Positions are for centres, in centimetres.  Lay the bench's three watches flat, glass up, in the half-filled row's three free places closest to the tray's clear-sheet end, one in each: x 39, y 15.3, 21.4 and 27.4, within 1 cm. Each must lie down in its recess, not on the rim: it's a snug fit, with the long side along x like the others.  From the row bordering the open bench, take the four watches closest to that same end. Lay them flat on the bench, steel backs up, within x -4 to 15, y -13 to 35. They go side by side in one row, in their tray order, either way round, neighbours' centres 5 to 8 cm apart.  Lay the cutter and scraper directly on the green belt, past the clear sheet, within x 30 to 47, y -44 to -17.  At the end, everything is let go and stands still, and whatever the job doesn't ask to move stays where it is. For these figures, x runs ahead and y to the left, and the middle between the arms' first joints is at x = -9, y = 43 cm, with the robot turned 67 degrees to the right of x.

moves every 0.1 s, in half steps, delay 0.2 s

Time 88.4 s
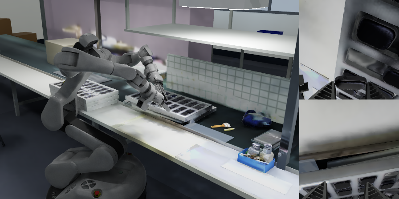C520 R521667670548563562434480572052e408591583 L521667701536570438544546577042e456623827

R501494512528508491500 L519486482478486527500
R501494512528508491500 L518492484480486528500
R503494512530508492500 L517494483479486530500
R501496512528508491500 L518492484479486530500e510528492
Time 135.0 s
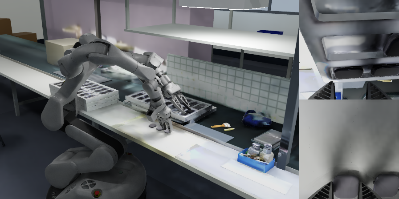C520 R525700664528591531426499567039e440581600 L553673672560566454567491574044e496614794

L491510505
R499490497 L493508506
R498480495 L496506505e497488505
R496474494 L497504501e498486504
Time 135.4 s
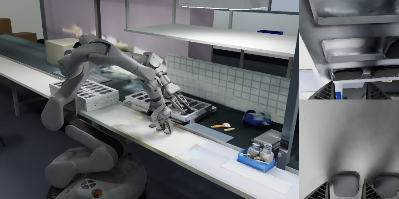C520 R525700664528591531426499567046e439581600 L551675673560566454567491574044e496614795

R496476494 L502494501
R497478497 L500496500
R497480497
R496482498 L498500499
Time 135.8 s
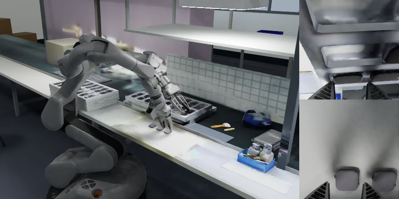C520 R524695663528591531426500567046e438579600 L551675673560566454567491574044e496613796

R496482498
R496484498 L500502500
R496484498 L499502502e499486502
R496486500 Le499484502
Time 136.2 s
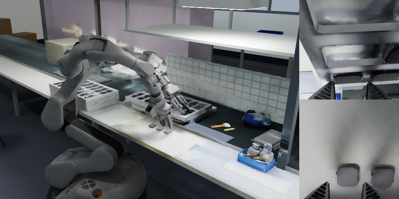C520 R524693662528591531426500567046e437577600 L551675673560565453567491574044e495612796

R496488500 L500496500
R497490501
R497492501 L498504504
R497496501 L498504508
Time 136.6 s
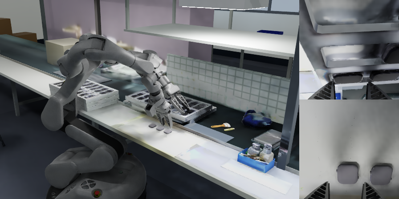C520 R524691662528591531426500567046e436576599 L551675673560565453567492574044e495611796

L497506507
L498504504
L501502503
L502502505
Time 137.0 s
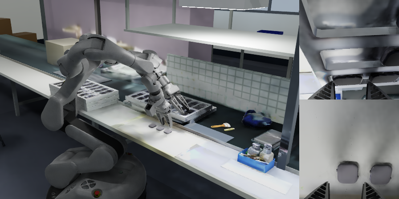C520 R524691662528591531426500567046e436576599 L551675674560565453567492574044e495611797

L504502506
L504502502e499484502
L504500500e501484498
L504496500
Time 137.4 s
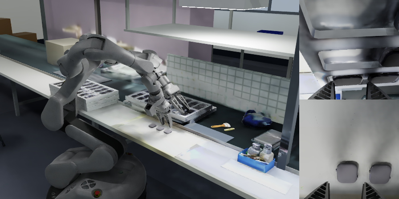C520 R523691662528591531426500567046e436576599 L551675674559565453567492574044e495610797

L504498500
L503500497
hold
L499500497496500505500
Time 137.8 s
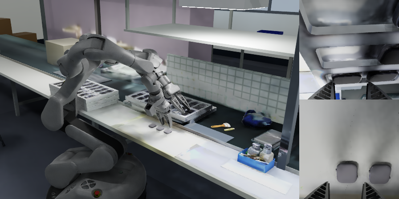C520 R523691662528591531426500567046e436576599 L552675674560565453567491574044e495609797

L495500496489500510500
L498500499488500512500
L501504503495500506500
L501502503
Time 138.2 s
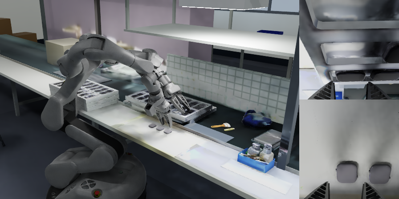C520 R523691662528591531426500567046e436576599 L551674673556565449568499573044e494609798

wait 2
L499504502
L497504501
L496504498
L496506498
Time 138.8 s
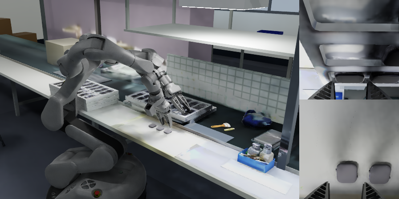C520 R523691662528591531426500567046e436576599 L552675674556565449568500574044e493609799

L497506501
L499506502
L501506503
L501506503
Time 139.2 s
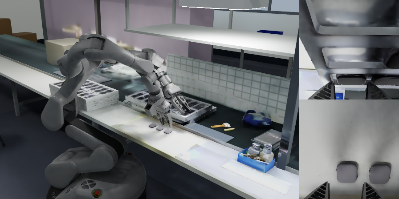C520 R523691662528591531426500567046e436576599 L551675674556566449568500574044e493609800

L501504503
L501504503
L501506503
L503506503
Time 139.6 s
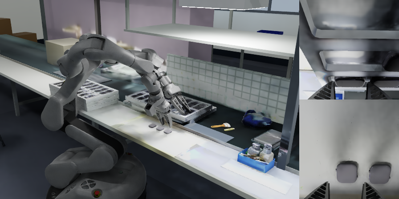C520 R523691662528591531426500567046e436576599 L551676674556566449568500574044e493609800

L501506503
L501506503
L501504503500498500495
L501504503500498500495
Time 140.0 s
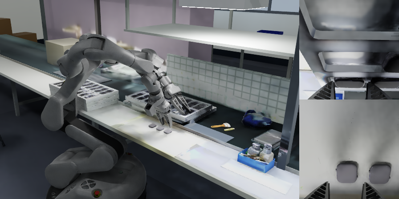C520 R523691662528591531426500567046e436576599 L551676674556565449568500574044e493609800

L501504503500500500492
L501504503502500501495
L501504503502500501492
L501504503500500500495
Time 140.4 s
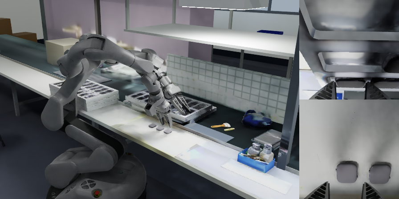C520 R523691662528591531426500567046e436576599 L552676674556565449568500574041e493609800

L498504504500500500495
L499504502502500501506
L499504502
L499504502
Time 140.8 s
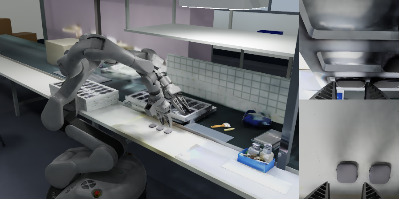C520 R523691662528591531426500567046e436576599 L552676674556565448568500574040e493609800

L498506504
L498506504
L497504503
L497504503
L498504504
L498504504500498500514
L497504503500498500509
L497504501
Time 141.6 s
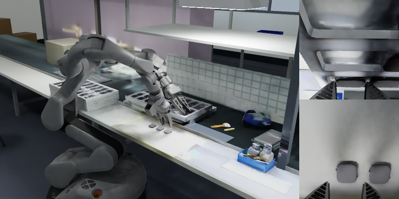C520 R523691662528591531426499567046e436576599 L552676674556565449567500574046e493609800

hold
hold
hold
L500488500
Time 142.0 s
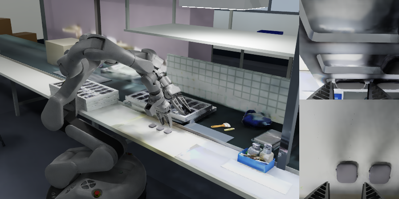C520 R523691662528591531426499567046e436576599 L552677675556565449567500574048e493609800

L500476500
L500468496500502500509
L498462490501502498509
L501474494499500497505
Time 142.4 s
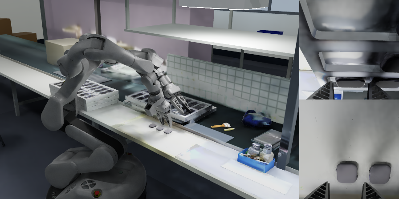C520 R523691662528591531426499567046e436576599 L551674675555566449567500574051e493608800

L503484495
L502492496498500499495
L502492496498500499495
L502492496498500499492
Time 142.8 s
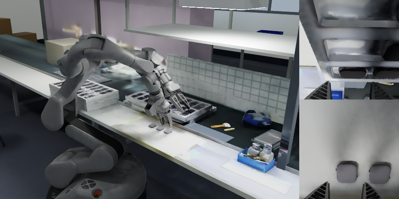C520 R523691662528591531426499567046e436576599 L551672674556566450567500574054e493607800

L502492496498500499494
L501496498
hold
hold
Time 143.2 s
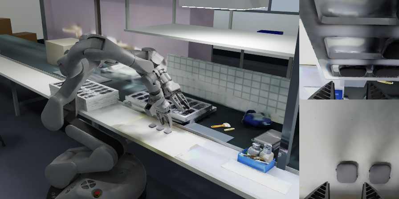C520 R523691662528591531426499567046e436576599 L551671674556566449567500574045e493607800

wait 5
L503504499
L503508499
L503512499
L503512499
L502512501
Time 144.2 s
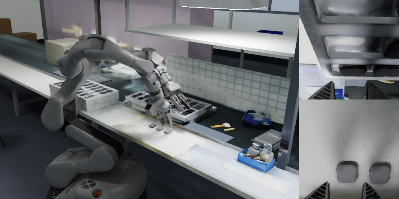C520 R523691662528591531426499567046e436576599 L551672674556565449567500574045e493608800

L502512501
L502512501
L499512502
L499510502
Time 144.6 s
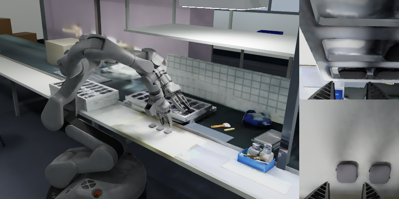C520 R523691662528591531426499567046e436576599 L552673674556565449567500574045e493608800

L499510502
L499510502
L499510502
L499508502
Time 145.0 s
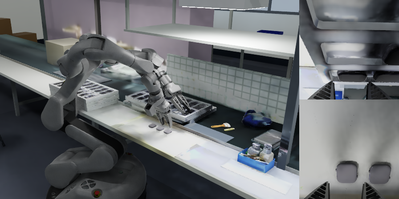C520 R523691662528591531426499567046e436576599 L552674674556565449567500574045e493609800

L499508502
L498510504
L498510504
L498508504
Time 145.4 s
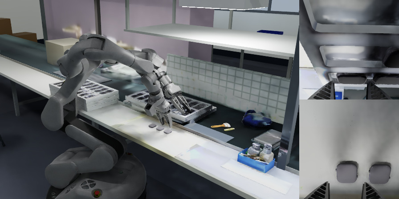C520 R523691662528591531426499567046e436576599 L552675674556565449567500574045e493609800

L499508502
L501508503
L498508504
L500506504
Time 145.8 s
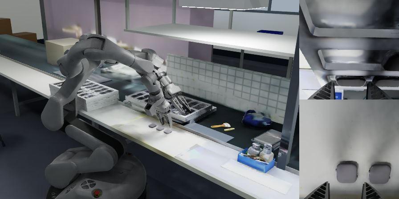C520 R523691662528591531426499567046e436576599 L552676674556565449567500574045e493609800

L499506502
L499506502502500501495
L499506502502500501495
L499504502502500501492
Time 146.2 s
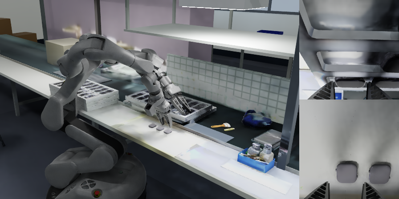C520 R523691662528591531426499567046e436576599 L552676674556565449567500574042e493609800

L499504502502500501495
L499504502502500501495
L499504502500500500506
L499504502
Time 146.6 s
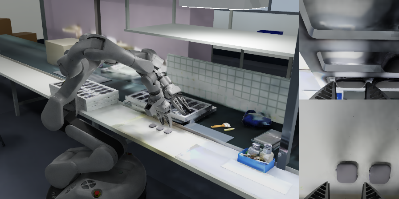C520 R523691662528591531426499567046e436576599 L552676674556565449567500574041e493609800

L499504502
L499504502
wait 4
R511488496509502495507 L499486502
R519476491519506493507 L499468502
R521474488525508489500 L500464500492496512500
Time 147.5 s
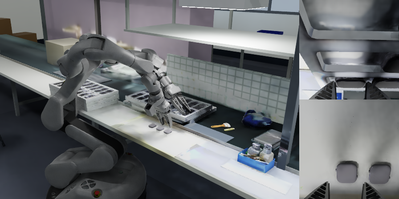C520 R524690662528590533426498567049e434577597 L552676674556565449567500574040e492609801

R520478490527508488500 L503466497485490524492
R514482493528510491500 L506472496480486528495
R514484493528510491500 L507474494478486527492
R514486493527508490500 L507478494479488530492
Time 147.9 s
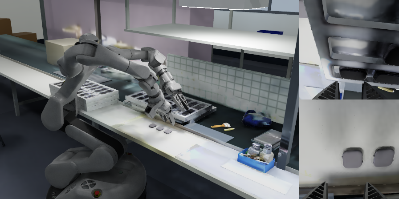C520 R528684660538579549430489571051e424584589 L551671674548569446561519577028e492606802

R515486492527508490500 L508478493479486530492
R515486492528508491500 L510478489478486527492
R516486490529510489500 L507482485478486529492
R514488489527510490500 L507488485479486530493
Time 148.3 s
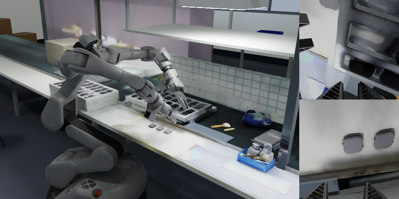C520 R531680660545567560433481571051e418592585 L551668673539570440549540578016e491606802

R514488489527510490500 L508490484479486530495e503518497
R514488489527510490500 L506492483479488530495e503522497
R514490489528510491500 L501506483479488532495
R516488490528510491500 L502500481479486532500
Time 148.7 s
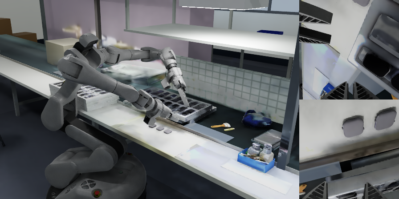C520 R534676658553550568436472571051e412600582 L552666670529568433530560574001e491607802

R516488490528510491500 L504498482479486530500
R516488490528508491500 L507496481479488530500
R514488489528508491500 L506496483479488532500
R514490489528510491500 L506494483479486530500
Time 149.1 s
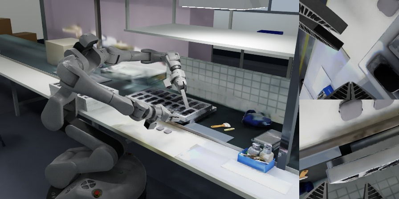C520 R537672657560532573437462568051e408609581 L553666666521564426508574566000e492610802

R513492491526510492500 L505494485479486530500
R513494491526510492500 L505492485479486530500
R512494492526508492500 L507490485481488526500
R506502496515504496500 L505492489487492518500
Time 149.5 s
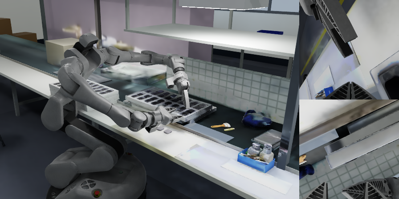C520 R541667655567510573439452563051e408617581 L553665663514555418483583553000e492613801

R506502496512504497500 L506492492488492516500
R511492494518506495500 L504488491486492520500
R508498497518506495500 L504490491486492520500
R503504499511504496500 L505492494490494511500e497518501
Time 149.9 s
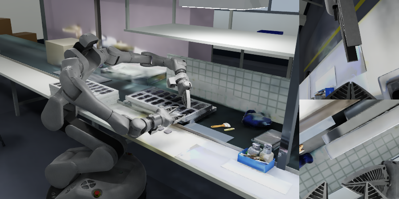C520 R542665654570501572439448559051e409621582 L553664661511550414470584546000e492616801

R503502497508504497500 L504492495493494510500e497518501
R508496497511504496500 L500500496493494515500
R508496497512504497500 L501498494491494515500
R505500498511504496500 L503494495490494513500
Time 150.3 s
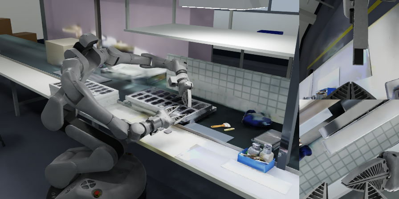C520 R544664654572492569439444556051e411626583 L554663660510546412459583538000e492618801

R503500497508502497500 L504494495493494510500
R503502497507502499500 L503494497494496508500
R505500498e498520504 L503492497495496506500
R504500500503502497500e496520505 L503492497496496505500
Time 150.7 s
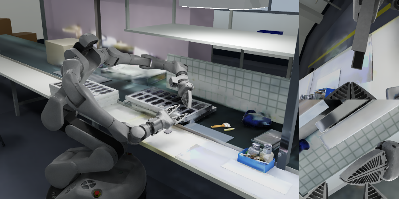C520 R545662653572486567439442554051e411629584 L554663659510542410453582533000e491620801

R500512496 L503492497496498505500
R501506498503500499500 L502492496496498505500
R503498497504502500500 L502492496496498505500
R503500497 L502492496496498505500
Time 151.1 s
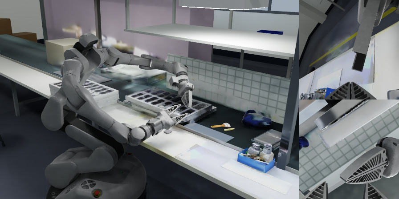C520 R545662653573484567438442553051e411631584 L554663659510541409450581531000e491620801

R503498497503502499500 L503492497496498505500
R505498498 L503492497496498505500
R504500500503500499500 L503492497496496505500
R505498498505502498500e496520505 L503492497496496505500
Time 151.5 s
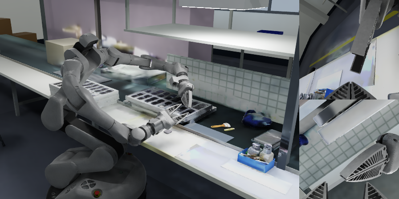C520 R546662653573483566439441553051e411632585 L554662659509540409447580529000e491621801

R503500497e494522504 L503492497496498505500
R497516497 L503492497496498505500
R501508498502500501500 L502492496496498505500
L501492498
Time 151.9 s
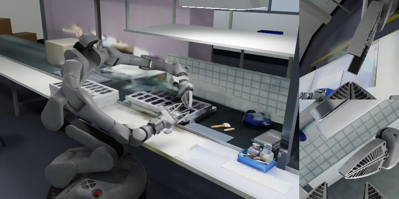C520 R547660652573480565438440551051e411634585 L554662658510538408444578526000e491621801

R499506502 L503494499
L503494497
L503494499
L503496499
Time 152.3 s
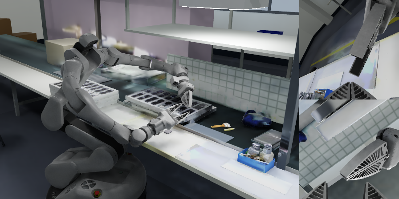C520 R547661652573480565438440551051e411635585 L554662658509537408443578526000e491621801

hold
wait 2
L503498508509504486540
L504500515516510474540
L501498518520514467530
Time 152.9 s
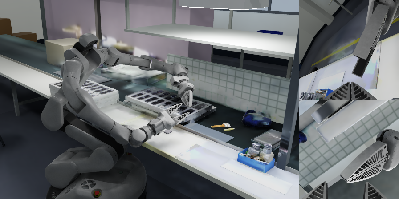C520 R547661652573480565438440551051e411635585 L555661659510538408445579527014e491620801

L499500517520514467510
L496502518521514468500
L494504517521514468500
L495504515521514468500
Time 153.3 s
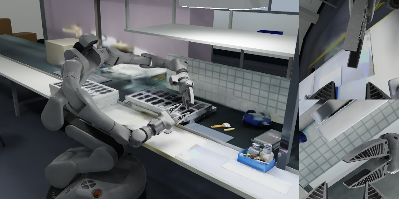C520 R547661652573480565438440551051e411635585 L555661663512549414470585544043e491617801

L492508516521514468500
L492508516521514468500
L494508517523514469500
L494508517523514469500
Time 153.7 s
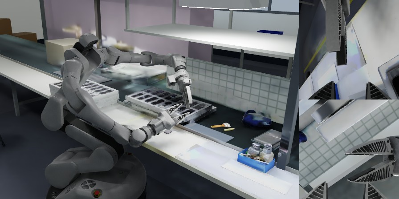C520 R547661652573480565438440551051e411635585 L554662666517558421494581558043e491613802

L495508515521514468500e498498504
L495510515521514468500e497500503
L490516513521514470500
L491514514521514468500
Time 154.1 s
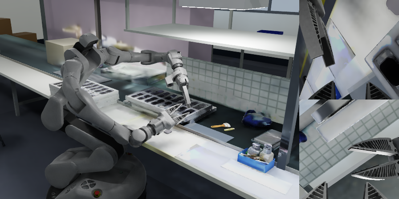C520 R547661652573480565438440551051e411635585 L554663668523564427514572568043e491612802

L495510515521512468500
L495510515521512468500
L495512515521512468500
L498510510516508481500
